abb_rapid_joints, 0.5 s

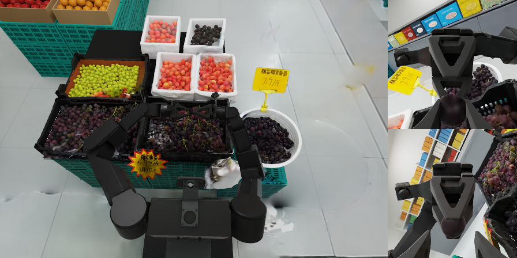R joints -46 17 22 -90 -114 -14 68, 488 -21 335, 1 100 1, 42 1 -91, 41. L joints 75 -35 -71 79 47 -48 16, 487 14 334, 0 -100 -1, -91 1 -42, 22. Camera -103 1 1181, 51 -1 -86, 2 -100 2
T_ROB_R: MoveAbsJ [-46.2,17.0,21.8,-89.9,-114.0,-13.9,67.7], vmax, fine, tool0;
T_ROB_R: g_MoveTo 41.2;
T_ROB_L: MoveAbsJ [74.5,-35.2,-70.5,79.2,46.7,-47.6,16.3], vmax, fine, tool0;
T_ROB_L: g_MoveTo 21.7;

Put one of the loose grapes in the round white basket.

T_ROB_R: MoveAbsJ [-46.8,15.4,23.4,-90.0,-112.7,-14.5,66.7], vmax, fine, tool0;
T_ROB_R: g_MoveTo 40.6;
T_ROB_L: g_MoveTo 18.9;
